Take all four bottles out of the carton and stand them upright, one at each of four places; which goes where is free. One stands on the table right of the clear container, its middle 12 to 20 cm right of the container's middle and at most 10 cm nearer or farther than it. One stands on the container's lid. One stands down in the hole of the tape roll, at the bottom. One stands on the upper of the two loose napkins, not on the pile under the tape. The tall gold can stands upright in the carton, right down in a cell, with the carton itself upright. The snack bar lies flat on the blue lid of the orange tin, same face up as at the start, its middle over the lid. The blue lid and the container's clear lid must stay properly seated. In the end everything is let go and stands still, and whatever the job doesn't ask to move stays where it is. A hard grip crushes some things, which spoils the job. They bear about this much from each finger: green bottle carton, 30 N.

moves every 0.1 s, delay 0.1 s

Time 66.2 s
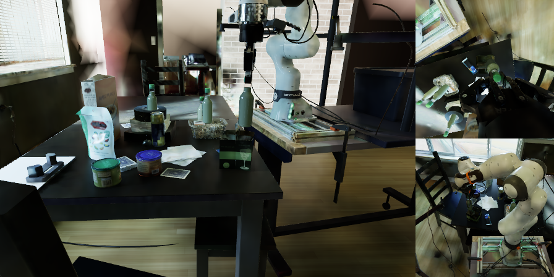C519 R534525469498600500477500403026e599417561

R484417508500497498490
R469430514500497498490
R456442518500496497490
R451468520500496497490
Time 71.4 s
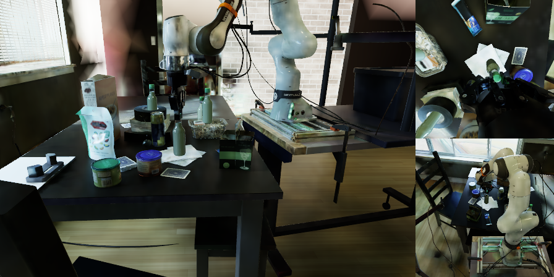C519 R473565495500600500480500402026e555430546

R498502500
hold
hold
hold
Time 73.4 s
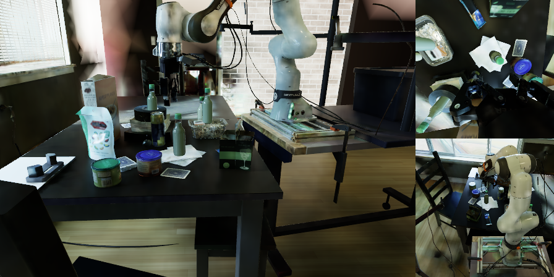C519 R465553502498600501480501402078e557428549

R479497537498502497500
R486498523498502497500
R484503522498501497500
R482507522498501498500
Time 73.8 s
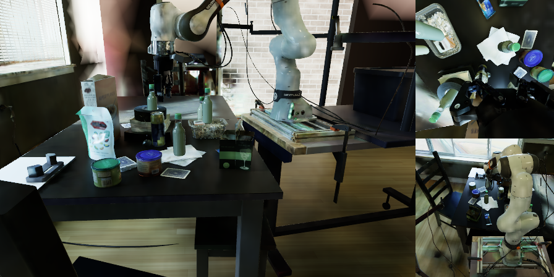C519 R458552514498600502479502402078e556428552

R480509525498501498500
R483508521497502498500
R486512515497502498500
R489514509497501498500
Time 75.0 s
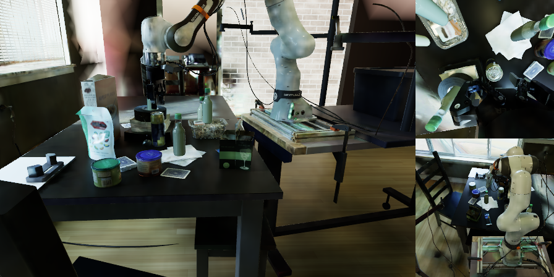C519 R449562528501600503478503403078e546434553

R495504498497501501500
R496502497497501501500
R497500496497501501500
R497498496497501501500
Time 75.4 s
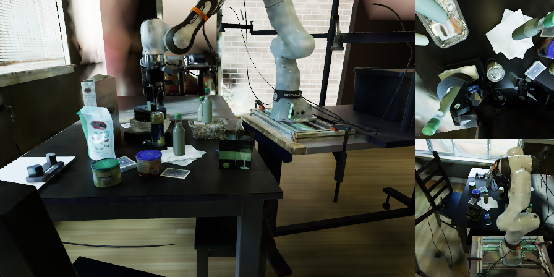C519 R448564528501600503478503403078e545435553

R498498496497501501500
R498498496497501501500
R499499497497501501500
R500499498
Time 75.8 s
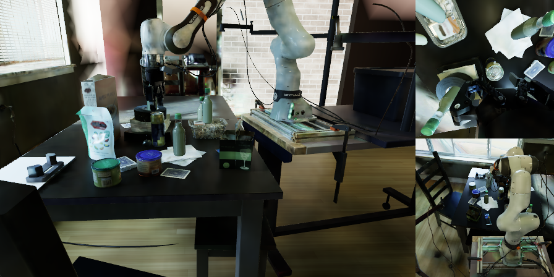C519 R447563528500600502477502403078e545435553

hold
hold
R502500500
R502500500
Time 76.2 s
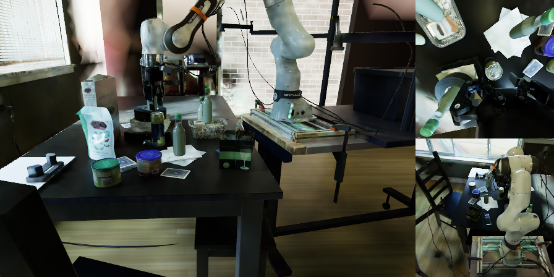C519 R447563528500600500477500403078e545435553

R503500500
R503500500
R503500499
R502499499
R501499500
R501498500
R501498501
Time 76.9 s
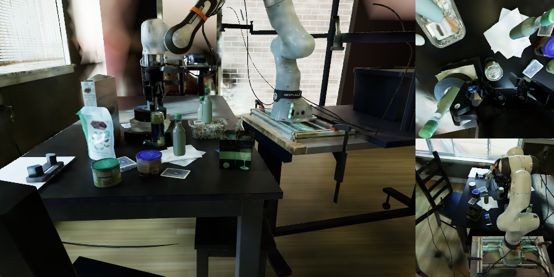C519 R447564527500600500477500403078e545435554

R501498500
R501498500
R501506500
R501512501
R501516501
R499518501
R497518500
R496517500
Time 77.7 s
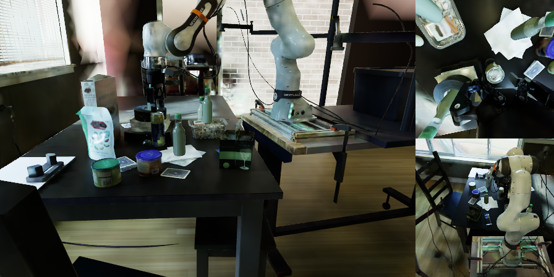C519 R448566528499600500477500403078e545436554

R496517500
R495516500
R495516499
R495513499
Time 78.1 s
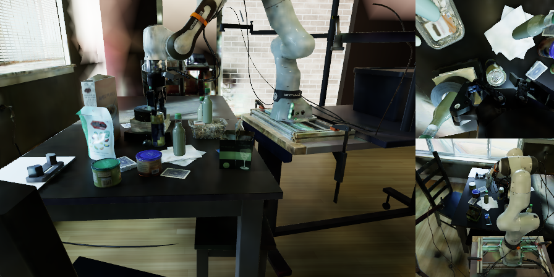C519 R448569528499600500477500403078e543437553

R495511499
R495508499
R495507499
R495506499
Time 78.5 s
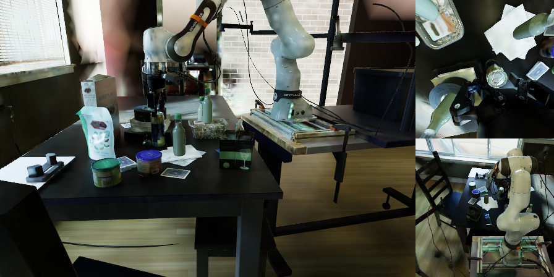C519 R448571528500600500477500403078e542438553

R495506499
R495506499
R495504499
R495502499
R496501499
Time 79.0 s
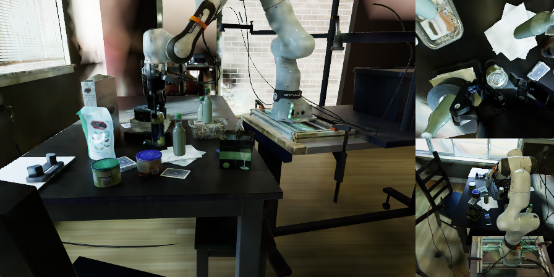C519 R448572528500600500477500403078e542438553

R498500500
hold
hold
hold
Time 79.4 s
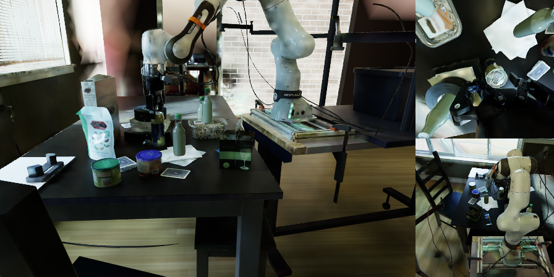C519 R447573528499600500477500403078e541439553

R501499501
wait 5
R501499501500500499460
R502499501500500499460
R502499500500500499460
R502499500500500499460
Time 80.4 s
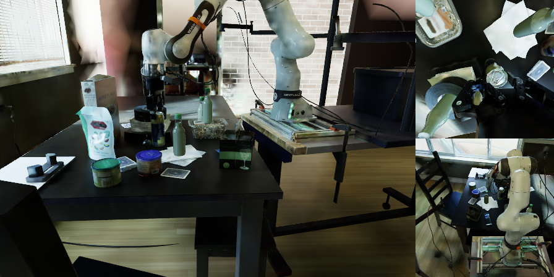C519 R447573528500600500477500403056e541439553

R501498500500500499460
R501498500500500500460
R501476500500500500460
R501453500500500500460
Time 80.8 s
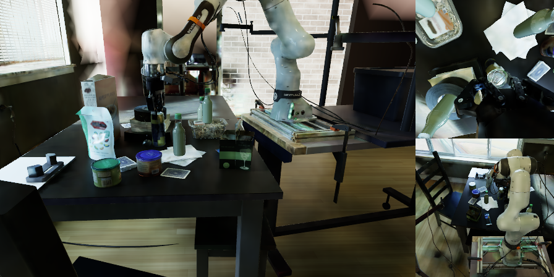C519 R447573528500600500477500403054e542439553

R502431498
R505416497
R512411494
R518413491
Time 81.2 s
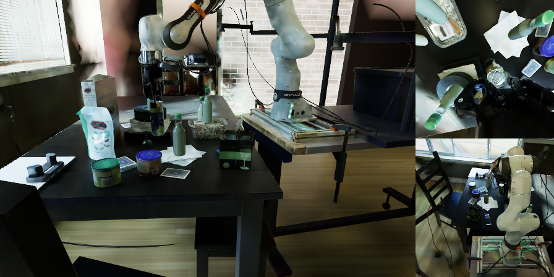C519 R447557527501600500477500403054e547434554

R527421485
R534427480
R544438474
R552447470501502502490
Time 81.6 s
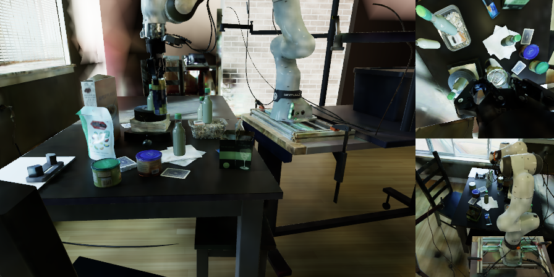C519 R452534523502600500480500402054e559426556

R555463470501503502490
R554475473501503502490
R551483477501504502490
R536490487501504502490
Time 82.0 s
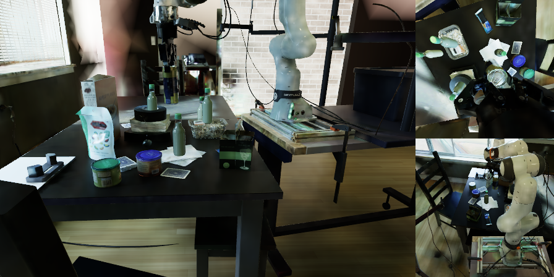C519 R466523512502600499481500402054e570421557

R535493487501504503490
R536494485501504503490
R541494480500504503490
R533494484500504503490
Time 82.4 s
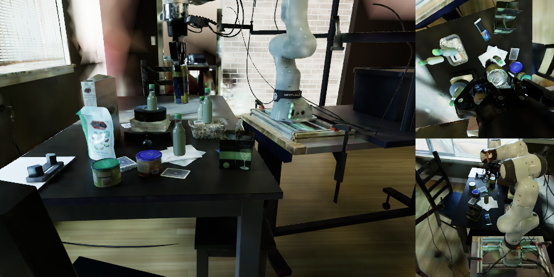C519 R476522507503600500481501402054e577419558

R534493483500504504490
R535492482500504504490
R540493478500504504490
R531493483499504504490
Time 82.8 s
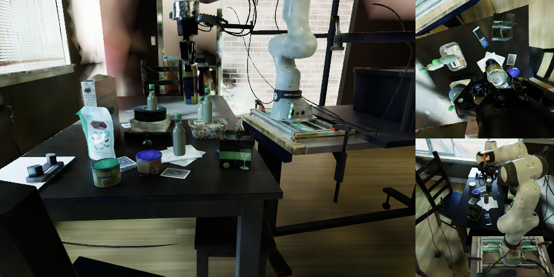C519 R486521501503600501481501402054e582418559

R533493482499504504490
R534493482499504504490
R538494478499504504490
R530494483499504504490
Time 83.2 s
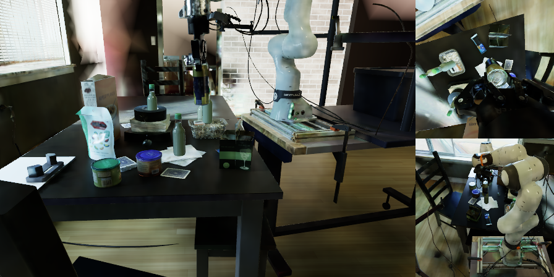C519 R497521494504600501482501402054e588417560

R531494483499504504490
R532494482499505504490
R537494479499505504490
R529494483499504504490
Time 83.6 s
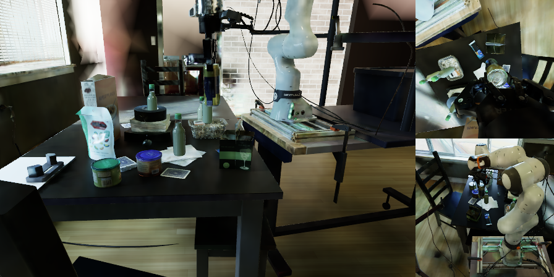C519 R506520488504600501482501402054e591417561

R531494483500504505490
R532495482499504504490
R537495479499504504490
R528495484499504504490
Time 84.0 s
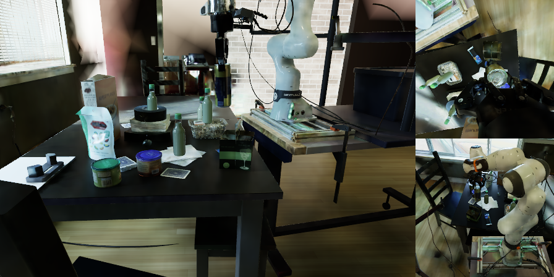C519 R515520482503600501482502402054e595417561

R529497483499505504490
R530499482499505504490
R533501481499505504490
R527501483499504504490
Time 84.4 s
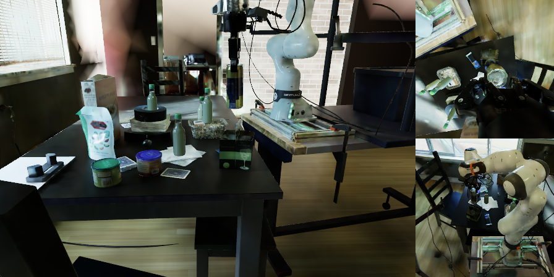C519 R525520476504600501482502402054e597417562

R521505487498504504490
R515508490498504505490
R511510491498505505490
R509510491498505505490
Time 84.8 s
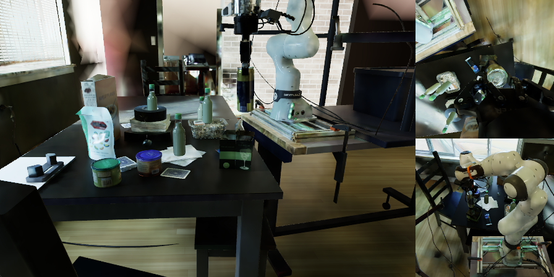C519 R533523472504600502482503402054e598417561

R507508491497504504490
R505507491497504504490
R503506491497504504490
R503506491497504504490
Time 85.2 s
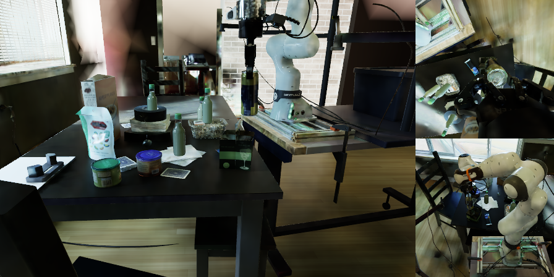C519 R536525471503600502482503402054e599417561

R503507490497504504490
R503507490498504504490
R501505491498504504490
R499503492498504504490
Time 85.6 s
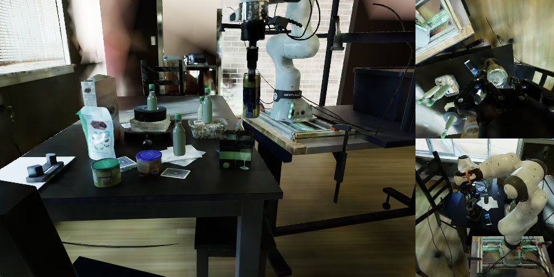C519 R537527470503600502482503402054e599417561

R497501493497504504490
R496500494497504504490
R497500494497504504490
R497500494498504504490
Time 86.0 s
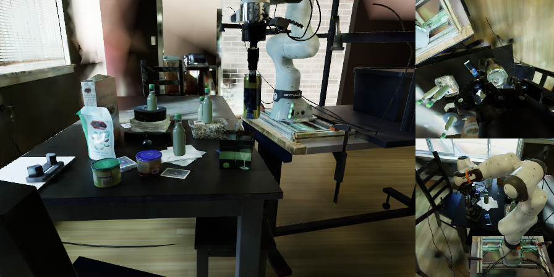C519 R538527469503600502481502402054e599417560

R498500496498503503490
R499500498499502502490
hold
R499499501
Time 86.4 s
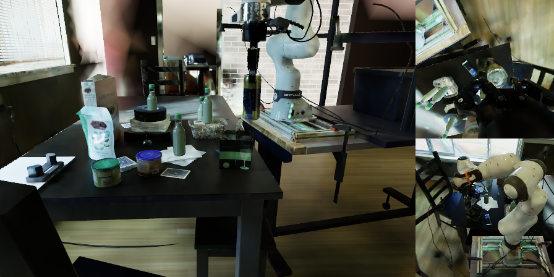C519 R537528468501600500478500402054e599417560

R499498502
R499498502
R499498502
R499498502
R499499502
R499499502
R499500502
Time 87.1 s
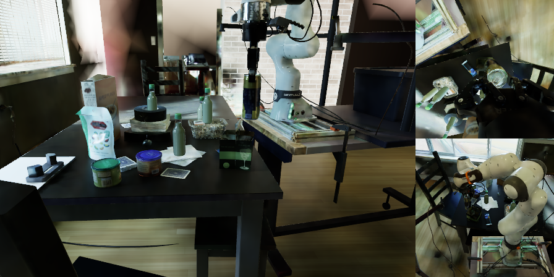C519 R537527468501600500478500403054e599417561

hold
hold
hold
hold
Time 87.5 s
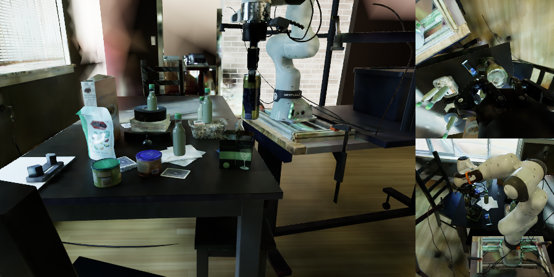C519 R537527468500600500478500402054e599417561

hold
R499508501
R497517501
R494522501
R491525500
R489526498
R488525497
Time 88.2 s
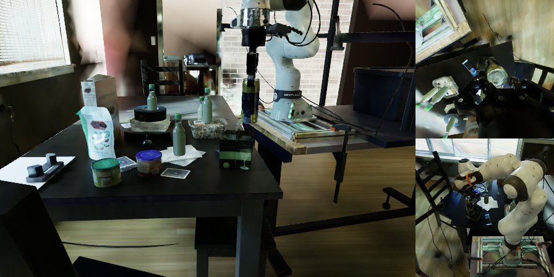C519 R536532470500600501478500402054e598417560

R487525497
R487525497
R489525496
R491524496
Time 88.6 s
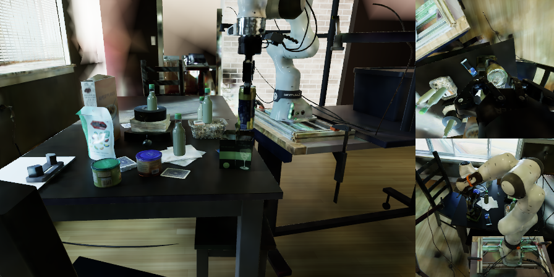C519 R534538470499600501478500402054e595417557

R492524496
R493524497
R493524497
R493524497
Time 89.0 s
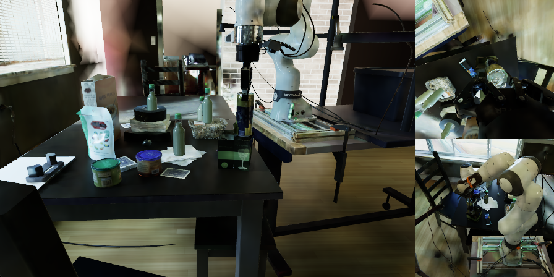C519 R532543470500600500479500402054e591417555

R497531495
R502538494
R504546493
R506548492
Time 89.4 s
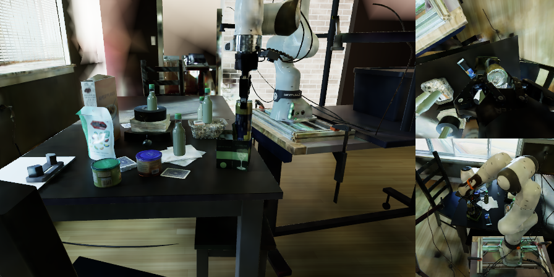C519 R532551470499600500479500402054e587418552

R506546490
R505534490
R504528491
R502524492
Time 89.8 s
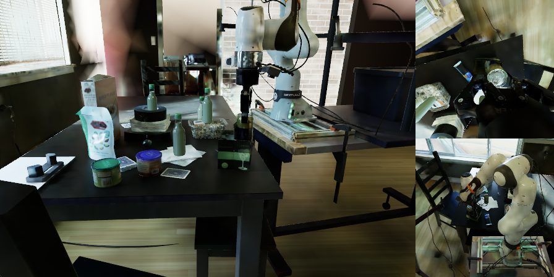C519 R533562470500600501479500402054e580421547

R502522492
R501521493
R501519493
R501518494
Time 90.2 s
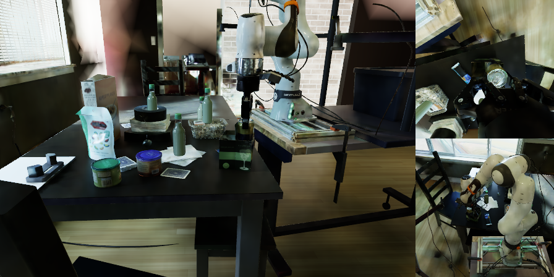C519 R534566469500600500479500402054e576422544

R500517494
R500517494
R499516494
R499513494
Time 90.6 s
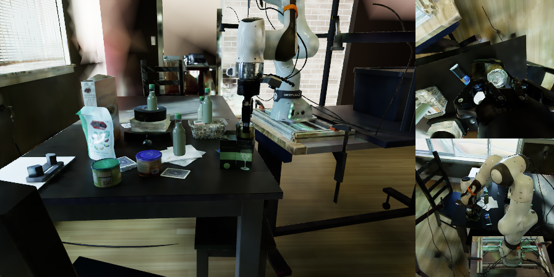C519 R534569469500600500479500402054e574423543

R499510494
R498508494
R498507494
R498506495
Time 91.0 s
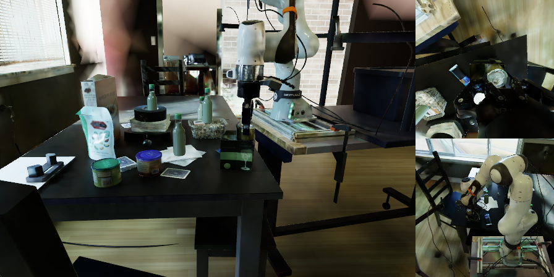C519 R535571468500600500479500402054e573424542

R499505496
R499503498
hold
hold
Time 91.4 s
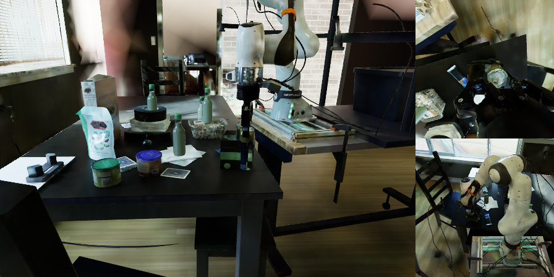C519 R534572467500600500478500402054e572425540

hold
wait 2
R501499501500500501514
R501499501500500501512
R501499501500500500512
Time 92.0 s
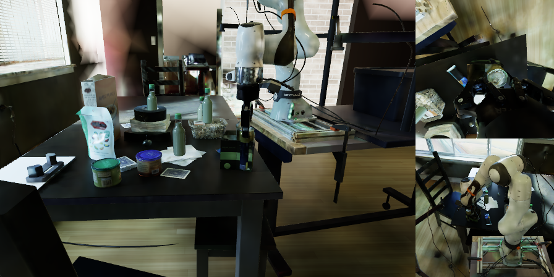C519 R534572467500600500478500402056e572425540

R501499502500500500506
R501476503
R501452503
R502430506501497499500
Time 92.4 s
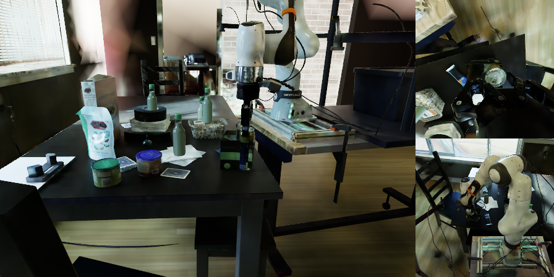C519 R533571466499600499478499403065e573424542

R504416509501493499500
R505413519501489499500
R506417528501486498500
R506437539501485497500
